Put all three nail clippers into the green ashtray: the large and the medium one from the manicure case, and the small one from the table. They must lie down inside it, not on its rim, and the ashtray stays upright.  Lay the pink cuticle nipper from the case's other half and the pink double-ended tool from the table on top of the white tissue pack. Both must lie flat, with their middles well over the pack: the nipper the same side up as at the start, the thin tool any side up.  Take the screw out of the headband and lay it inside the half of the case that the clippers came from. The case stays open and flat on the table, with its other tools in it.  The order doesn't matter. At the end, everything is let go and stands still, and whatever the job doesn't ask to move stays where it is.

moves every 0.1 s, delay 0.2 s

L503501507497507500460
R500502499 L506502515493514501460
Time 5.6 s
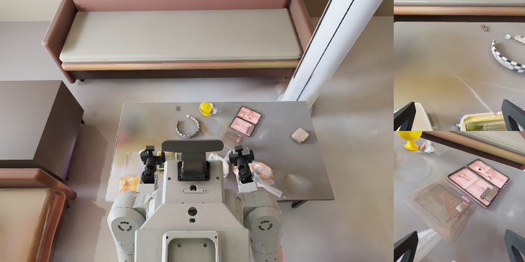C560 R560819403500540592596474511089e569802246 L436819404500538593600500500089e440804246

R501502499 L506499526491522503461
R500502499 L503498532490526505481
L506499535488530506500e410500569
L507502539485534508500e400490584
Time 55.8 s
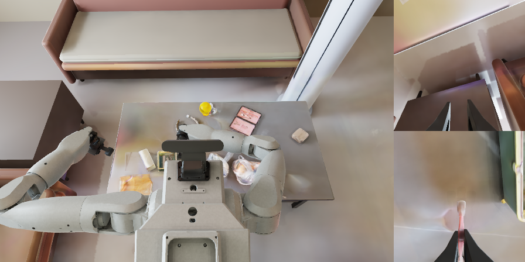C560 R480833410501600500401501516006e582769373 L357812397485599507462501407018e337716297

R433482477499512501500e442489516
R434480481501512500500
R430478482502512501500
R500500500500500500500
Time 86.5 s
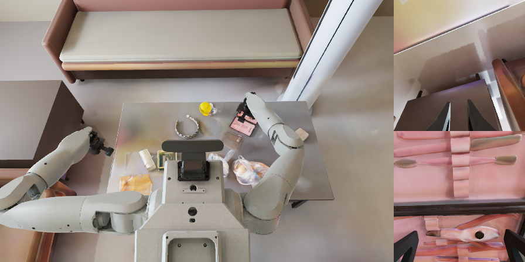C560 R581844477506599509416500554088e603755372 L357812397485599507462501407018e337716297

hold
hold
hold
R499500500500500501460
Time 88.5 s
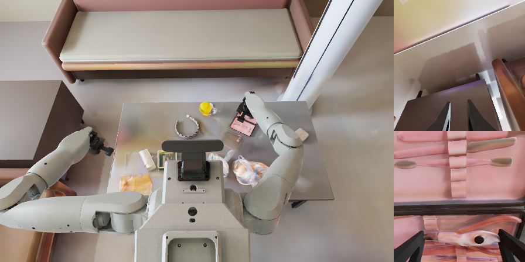C560 R580844477506600508415501553075e602755373 L357812397485599507462501407018e337716297

R450471479502490500490
R442484473501489500490
R436492469500488500490
R436495469499488500490
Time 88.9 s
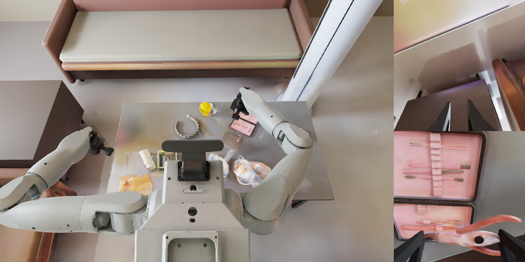C560 R568827472505599510411500546075e610749371 L357812397485599507462501407018e337716297

R437495470499488500490
R437493471500488500490
R436493471500488500490e482513505
R436493471500488500490e478515506
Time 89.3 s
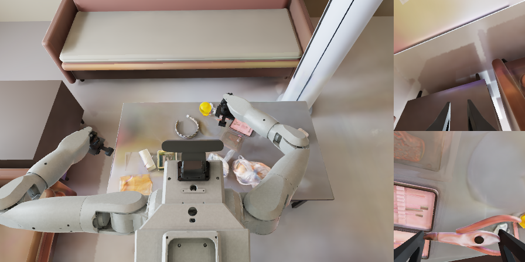C560 R539824458503599510404500528075e607751372 L357812397485599507462501407018e337716297

R435497469500488501490
R434495470500488501490
R435493471500488500490
R435493471501488500490
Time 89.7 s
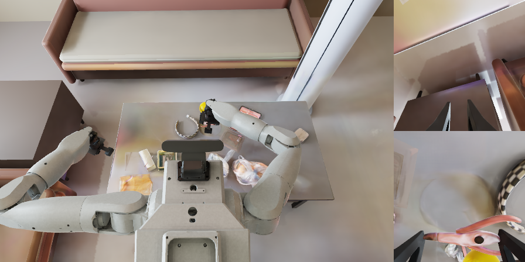C560 R514822447501600510401500512075e598756375 L357812397485599507462501407018e337716297

R434492471501488500490
R435492471501488500490
R435491472500488500490
R434491472500488500490
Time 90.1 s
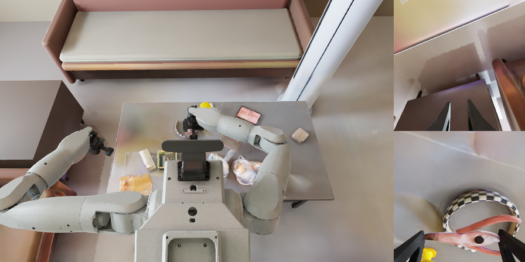C560 R489821435499600510400500496075e585759379 L357812397485599507462501407018e337716297

R434491471501488500490
R434491472501488501490
R435491472501488500490
R436491474501488500490e447491509
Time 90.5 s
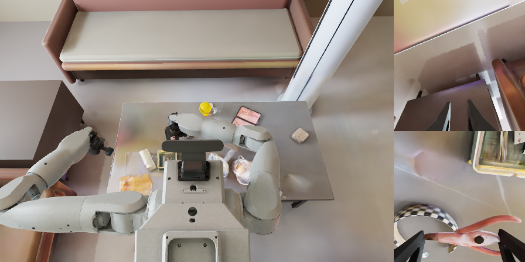C560 R464819422497600509402499480075e568761383 L357812397485599507462501407018e337716297

R434491473501488500490e445489508
R434492474501488500490
R434495473501488500490
R449510479501491501490
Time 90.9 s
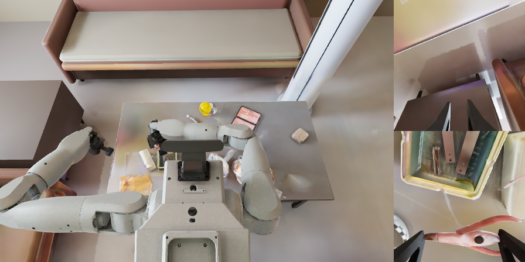C560 R440818410497600509407500464075e548759385 L357812397485599507462501407018e337716297

R465524484501493500490
R486526493500497499490
R501526501
R504518504e501515491
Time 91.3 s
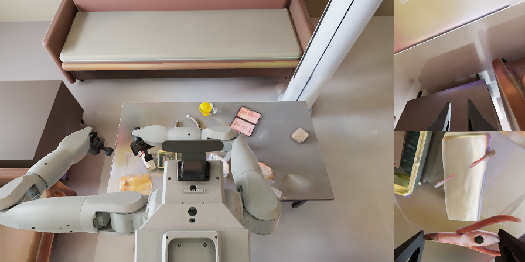C560 R420822402494599509412499453075e531760382 L357812397485599507462501407018e337716297

R503513504e501515491
R502508501
R502503501
R502500503
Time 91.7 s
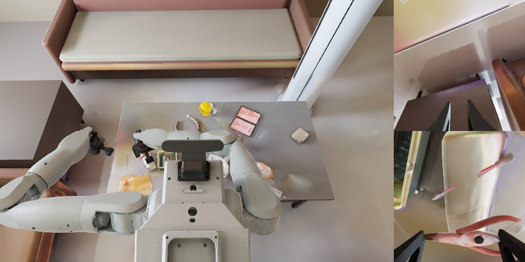C560 R421828403495599509411500454075e530765379 L357812397485599507462501407018e337716297

R502499503
R502500502
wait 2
R502507501
R504514501
R503510500
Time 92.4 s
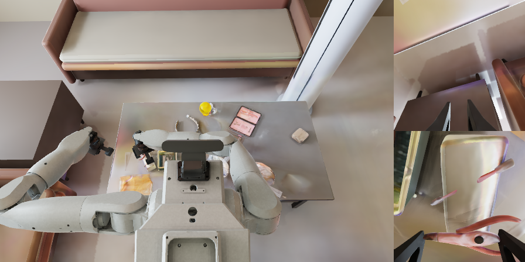C560 R421830402495600509412500453075e530766379 L357812397485599507462501407018e337716297

R503507498
R501502499
hold
R500501499500500501514
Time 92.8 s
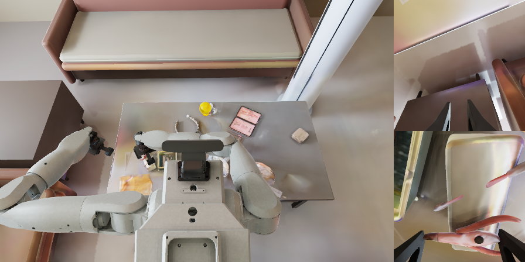C560 R422833403496599510412501453075e530766378 L357812397485599507462501407018e337716297

R500501499500500501510
R501501500500500500509
hold
hold
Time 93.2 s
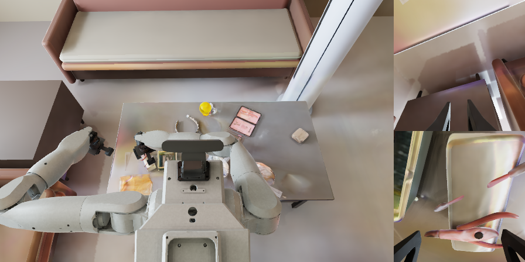C560 R422833403495599510412500453083e531767378 L357812397485599507462501407018e337716297

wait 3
R499487500
R499474500
R499462501
R499455505
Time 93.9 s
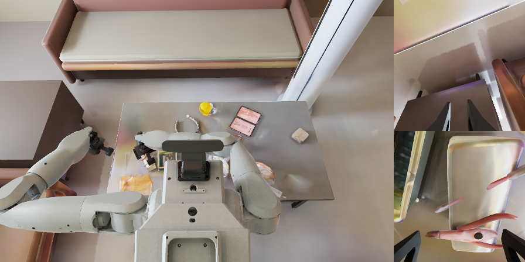C560 R422831402496600509412500453083e531766379 L357812397485599507462501407018e337716297

R500463506
R501474505
R501488503e502487508
R501496502e501490506
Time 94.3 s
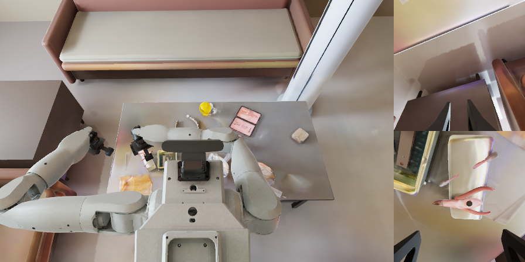C560 R421816403495599509412499453083e532761382 L357812397485599507462501407018e337716297

R502500502
R501498502
R501498503
R500498502
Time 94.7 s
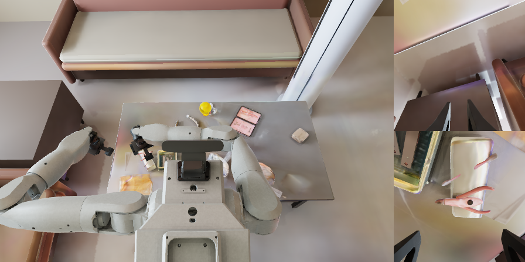C560 R422816402496600509412500452083e532759383 L357812397485599507462501407018e337716297

hold
hold
hold
hold
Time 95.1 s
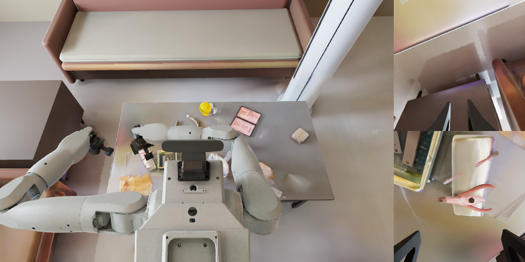C560 R422815403496599509412501453083e532759383 L357812397485599507462501407018e337716297

hold
hold
hold
hold
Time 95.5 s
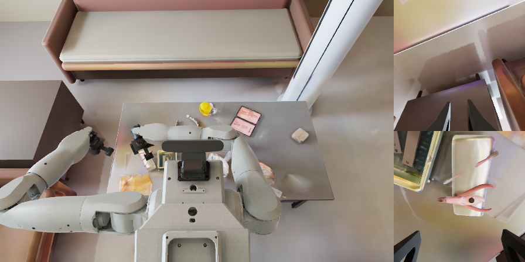C560 R422815403496599509412500453083e532759383 L357812397485599507462501407018e337716297

hold
hold
hold
hold
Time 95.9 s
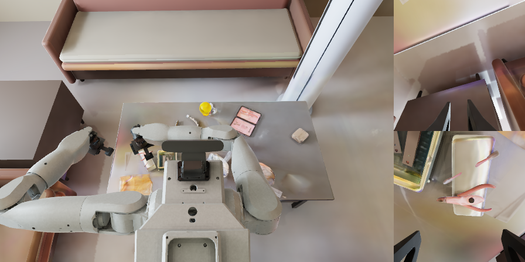C560 R422815403496599509412500453083e532759384 L357812397485599507462501407018e337716297

hold
hold
hold
hold
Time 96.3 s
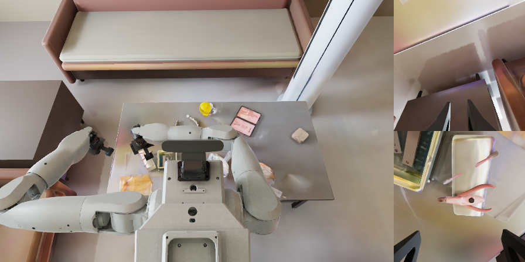C560 R422815403496599509412500453083e532759384 L357812397485599507462501407018e337716297

done
